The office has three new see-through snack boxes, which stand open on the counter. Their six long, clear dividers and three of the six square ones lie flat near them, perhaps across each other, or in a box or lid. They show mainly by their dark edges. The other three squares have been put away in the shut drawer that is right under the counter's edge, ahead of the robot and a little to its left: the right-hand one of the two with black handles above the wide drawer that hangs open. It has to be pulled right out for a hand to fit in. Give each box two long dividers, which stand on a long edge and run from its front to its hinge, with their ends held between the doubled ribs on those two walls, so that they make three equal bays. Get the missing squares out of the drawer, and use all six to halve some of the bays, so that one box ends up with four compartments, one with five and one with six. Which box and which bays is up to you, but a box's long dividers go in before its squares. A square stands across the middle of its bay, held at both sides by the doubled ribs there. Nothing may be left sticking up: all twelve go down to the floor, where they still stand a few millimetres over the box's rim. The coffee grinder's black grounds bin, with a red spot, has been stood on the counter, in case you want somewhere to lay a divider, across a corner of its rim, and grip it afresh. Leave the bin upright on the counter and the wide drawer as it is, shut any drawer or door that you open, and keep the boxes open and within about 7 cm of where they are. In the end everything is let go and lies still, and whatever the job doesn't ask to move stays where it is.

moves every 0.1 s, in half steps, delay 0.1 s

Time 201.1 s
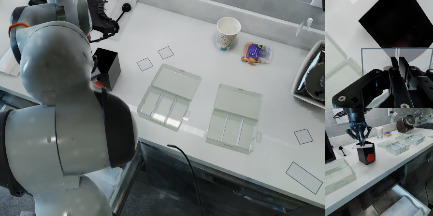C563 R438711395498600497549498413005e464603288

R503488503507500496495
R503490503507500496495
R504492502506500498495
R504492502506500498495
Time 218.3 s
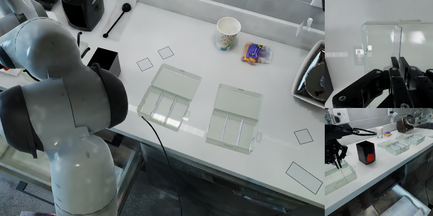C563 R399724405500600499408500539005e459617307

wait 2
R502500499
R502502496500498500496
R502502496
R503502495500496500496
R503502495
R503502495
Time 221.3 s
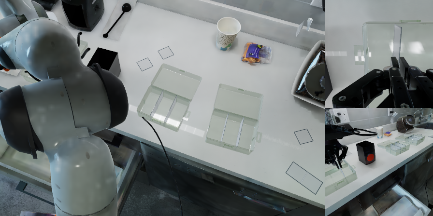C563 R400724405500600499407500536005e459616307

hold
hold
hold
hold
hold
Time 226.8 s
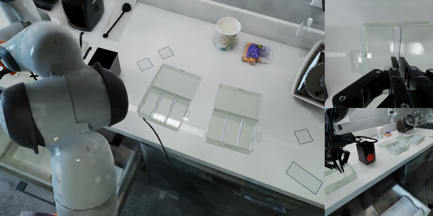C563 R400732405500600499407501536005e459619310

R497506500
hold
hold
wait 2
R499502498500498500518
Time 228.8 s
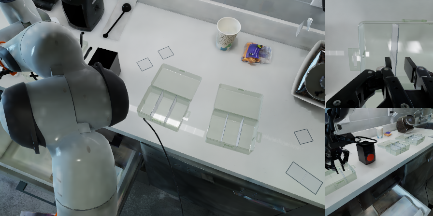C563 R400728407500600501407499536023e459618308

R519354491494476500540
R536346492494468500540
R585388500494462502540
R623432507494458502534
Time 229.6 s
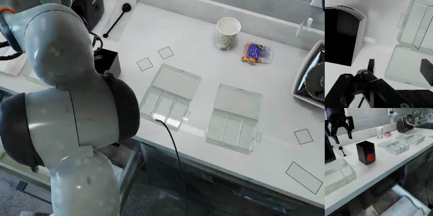C563 R433702413501600501400501503068e468610299

R655506507496458501500
R654502509497458503500
R654502509497456503500
R655502513497456503500
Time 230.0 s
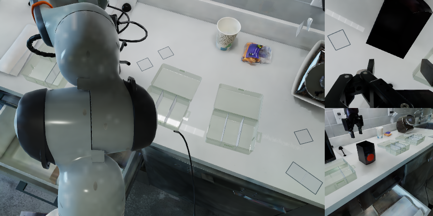C563 R455703415503600501401503486068e473610298

R648522517498456504500
R640544523497458505500
R606592524497460505500
R578630528498464507500
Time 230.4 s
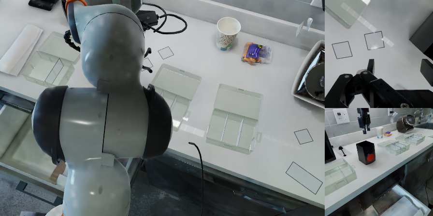C563 R479706415503600500405503468068e480612299

R539648527500470506500
R514648522501476504500
R500618516500482503500
R496588511501486502500
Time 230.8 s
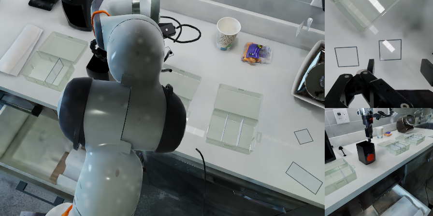C563 R484726418501600499409500458068e485618304

R498550510503490500500
R498526510503492500500
R498514507502492499500
R500512506502492499500
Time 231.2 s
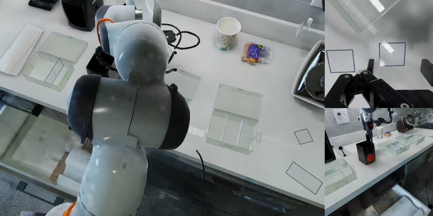C563 R484731418500600499410500457068e486620307

R500512506502494499500
R500512506502494499500
R500510503
R500510503
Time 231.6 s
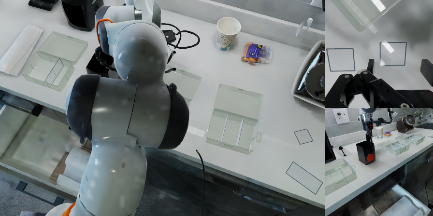C563 R484732419501600500411501455068e486621307

R498508501
R498506501
hold
hold
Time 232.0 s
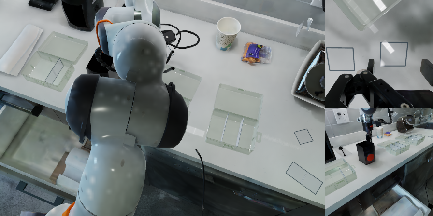C563 R484733419501600500411501454068e486621308

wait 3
R500522500
R500546500
R500558500
R500562500
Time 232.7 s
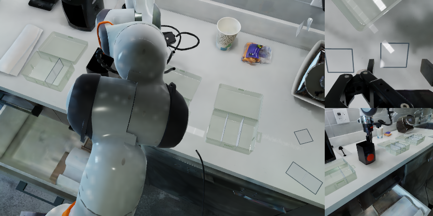C563 R484737419500600500411500454068e486622309

R501548502
R501532502
R501516502
R503506500
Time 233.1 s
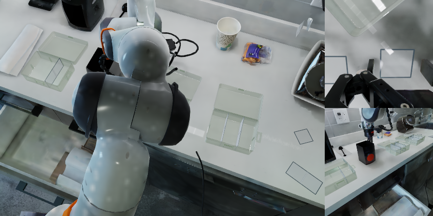C563 R483744419499600500411499454068e487625311

hold
hold
hold
hold
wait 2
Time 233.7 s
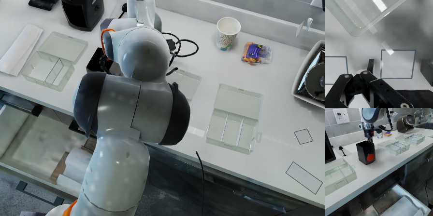C563 R484744419500600500412500453068e487625311

R500498500499502498460
R500498500500502500460
R500498500500502500460
R502500499500500500460
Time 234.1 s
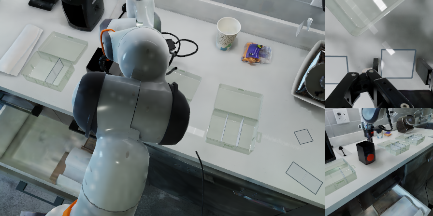C563 R484743419501600500411501454048e487625311

R500504497500500500460
R500504497500500500460
R500504497500500500460
R500504497
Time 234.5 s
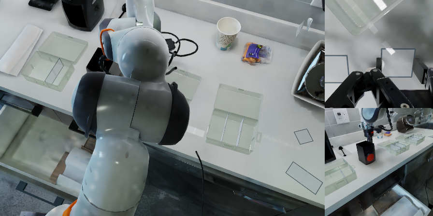C563 R484743419501600500411501454048e487624310

R500504497
R500504497
R500504497
R500504497
R500504497
R500504497
R500504497
R500504497
R500504497
R500504497
R500504497
R500504497
R500504497
R500504497
R500504497
R500504497
R500474497
R500446497
R495396494
R488348489
R476312481497498503490
R469294477495496504490
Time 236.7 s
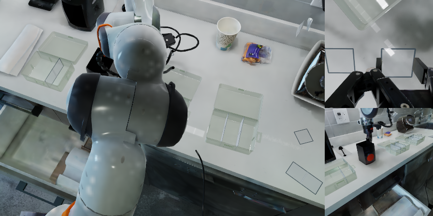C563 R484730420502600502411503455048e484620307

R446302465495492504490
R428320454495490504490
R392370438495486504490
R365414422495482507490
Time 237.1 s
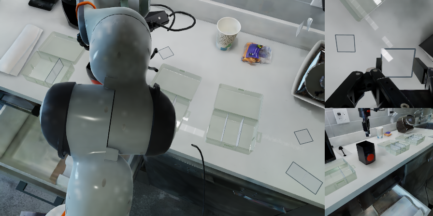C563 R475705417503600502411504454048e478611298

R346456409494482505490
R339478399494482502490
R351494402496484501490
R360502410498486501490
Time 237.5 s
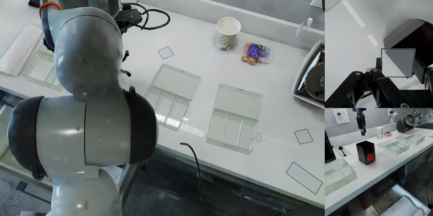C563 R452702405502600500416501446048e471605291

R397516431501490502490
R427526450503494503490
R461530468
R480530483
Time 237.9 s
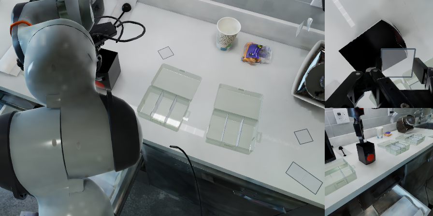C563 R439708397502600500419502442048e466603287

R488518492
R490508498
R490500501
R490498504
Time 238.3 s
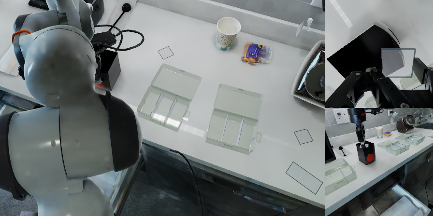C563 R439712395502600500419502442048e466603286

R491498505
R490496506
R490494506
R490492506
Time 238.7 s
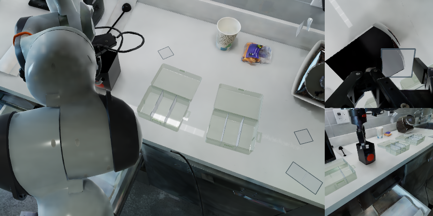C563 R439713395502600500418502442048e466603286

R490492506
R490492506
R490492506
R490492506
R491494505
R490494504
R493494504
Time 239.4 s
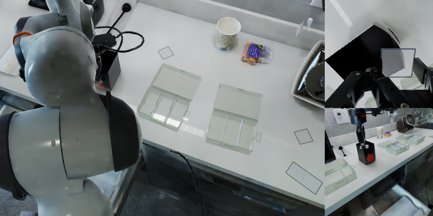C563 R439713396502600501418502442048e466603286

R493494504
R497496503
hold
hold
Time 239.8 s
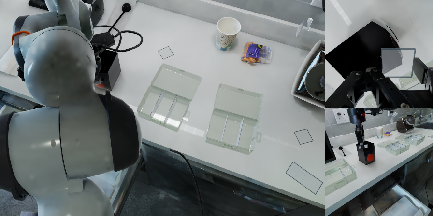C563 R437712396501600501418501442048e466603287

hold
hold
R502502499
hold
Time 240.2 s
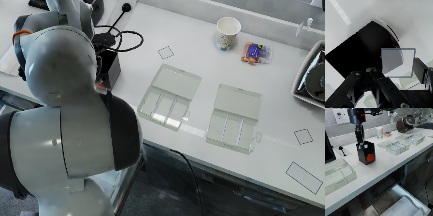C563 R438712396500600501418501442048e466603287

R500502497499498498516
R502500499499498498516
R503500497499498498516
R503500497499500498509
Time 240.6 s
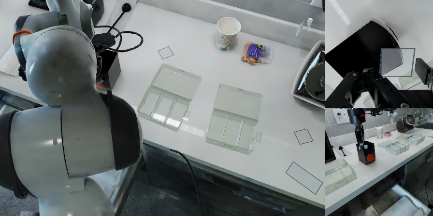C563 R437712396500600501418501442062e466603287

R503500497
hold
hold
hold
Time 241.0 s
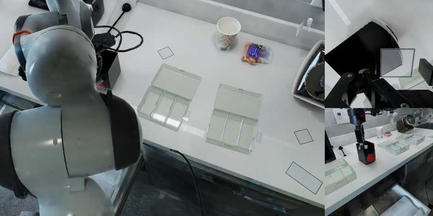C563 R437712396500600500418500442063e466603287

hold
hold
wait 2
R499478498506500492467
R495454497512500484467
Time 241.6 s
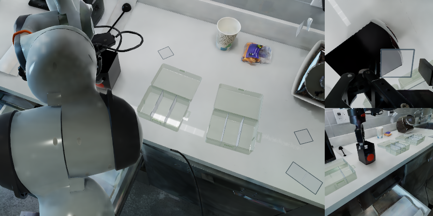C563 R438712396501600500418501442060e466603286

R485456489528500462470
R476462476541502443479
R467476465551502431488
R462486456557502429500
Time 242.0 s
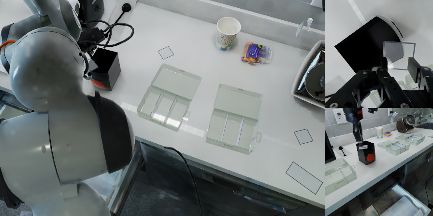C563 R436707397524596514423528443030e462601283

R466492458561500430500
R473494460560500432500
R484500466560500432500
R488506474558500433500
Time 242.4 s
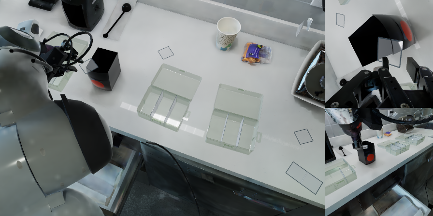C563 R432706392558571539443570457030e455601282

R490522485557500434500
R489536494555500436500
R489546499552498438500
R489552502551498440500
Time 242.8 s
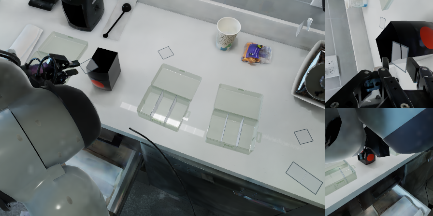C563 R432705390578531555475595481030e449607292

R488550508540498452500
R487544509531498462500
R489530509518498479500
R491516508511500491500
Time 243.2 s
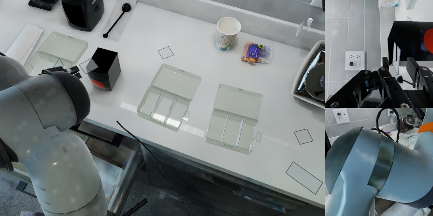C563 R432711390581502558499600498030e442618305

R491504505506500498500
R491498502
R493500501
R493506498
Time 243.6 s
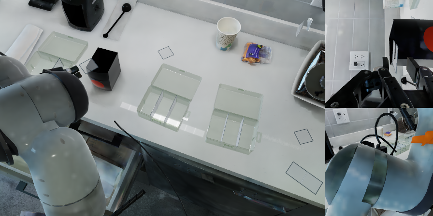C563 R431711391582499557500600501030e441621308

R495506497
R497506497
R500506497
R502506499
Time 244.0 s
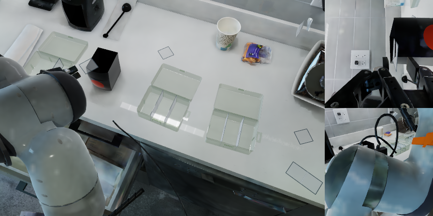C563 R430711391581498558501600501030e440621308

R503506497
R502504499
hold
R511502506
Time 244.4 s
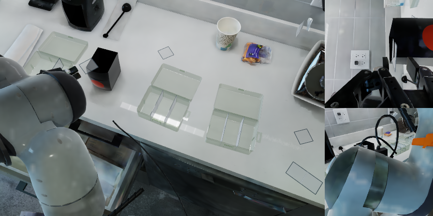C563 R431711391581499558501600501030e440622308

R519502513
R527502519
R531500523
R528498520
R524496519
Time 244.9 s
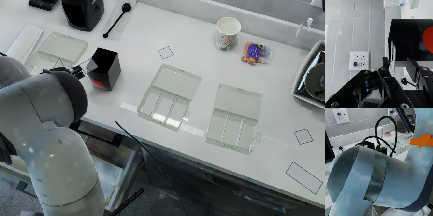C563 R434712393582498557501600501030e440622308

R515494511
R509492508
R504492505
R504492505
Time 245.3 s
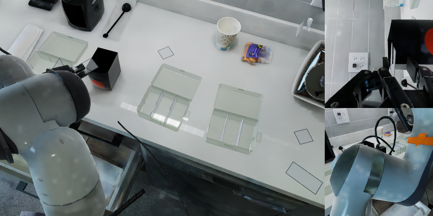C563 R436713395582499557501600501030e441622309

R504492505498496501470
R504492505498496501470
R504492502498496501473
R503490500498498501483
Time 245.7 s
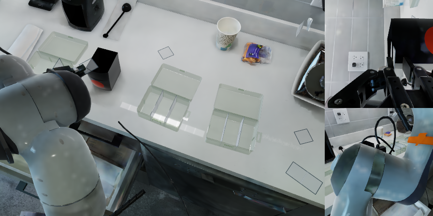C563 R436713395581499558500600501009e442621308

R502492499500498500492
hold
hold
hold
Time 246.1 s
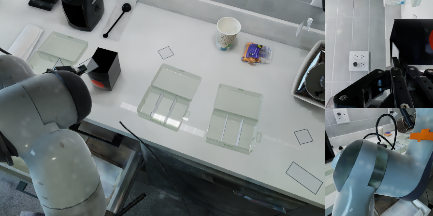C563 R437711395581499559500600501001e442620307

hold
hold
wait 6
R486482493
R477464486
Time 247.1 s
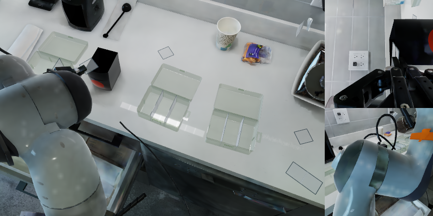C563 R436711395581499559500600501001e443619306

R490438477497500503499
R512416468495498507499
R564432457480490526499
R602456453470480539499
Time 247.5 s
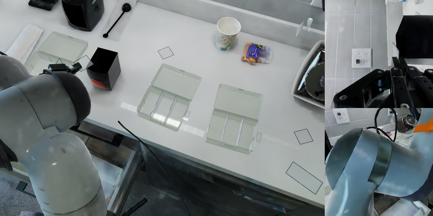C563 R434705394579505561495600498001e445613299

R604468452472482535499
R613470444472480535499
R580478443478484527499
R580484443472480535499
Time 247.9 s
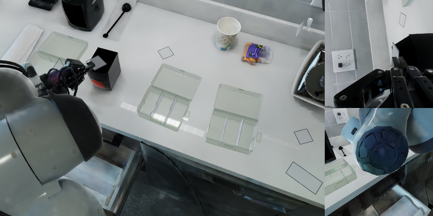C563 R447704391568530567477595481001e453600277

R561484452478486530499
R578484453470482539499
R593484451464476550499
R608486448456472559499
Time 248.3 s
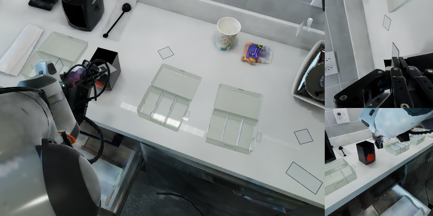C563 R457705386553553566464585462001e456596258

R618480447456470565499
R612480449455468566499
R607488452450464570499e652512428
R607502452441458576499e684522445
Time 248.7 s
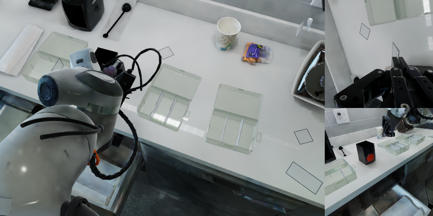C563 R473703380532576557450564442001e462596247

R613516446431452582499e698528470
R616532438422446587499e685528505
R614548432415442591499e660526549
R592560435419444587499e622520579
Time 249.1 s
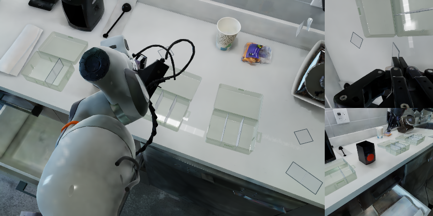C563 R488702377515589543446544428001e475597244

R569562445428446579499e583514603
R542558460446456563499e546508604
R530548482465468542499e511500597
R518532500480482517499
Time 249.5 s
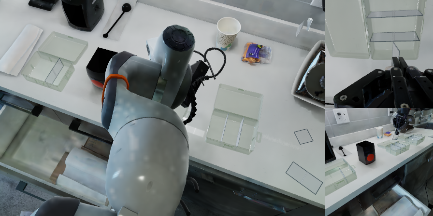C563 R498711367479596517454506411001e486599249

R507522508489492502499
R499516508490496498499
R501514504492498499499
R504510505493500501499
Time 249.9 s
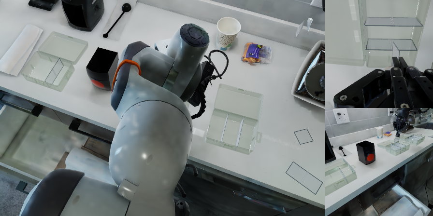C563 R499714367480597512458502409001e485598256

R507506505
R504504505
R502502506
R501500507
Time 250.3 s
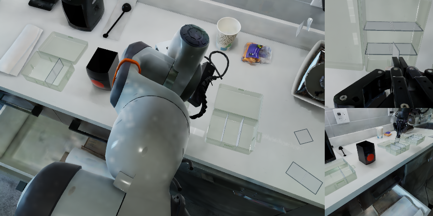C563 R500716366480597511458502409001e484598257

R497498508
R497498508
R497496508
R497496508
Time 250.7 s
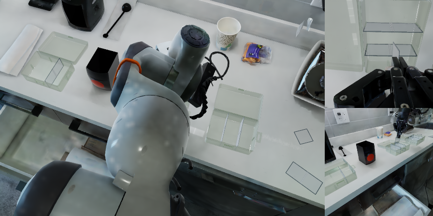C563 R500716367480597511458502409001e484598258

R498496507
R498498504
hold
hold
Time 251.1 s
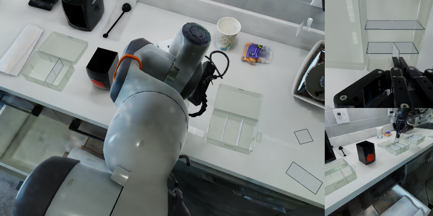C563 R500715368479597510458500409001e483598259

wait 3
R503504497499500498499
R505508496
R508512493
R508514493497498497499
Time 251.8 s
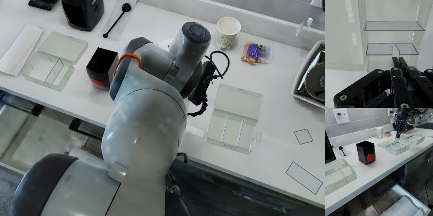C563 R501716367480597509458500409001e483598260

R508516493
R506518495497498497499
R506516495
R506514498
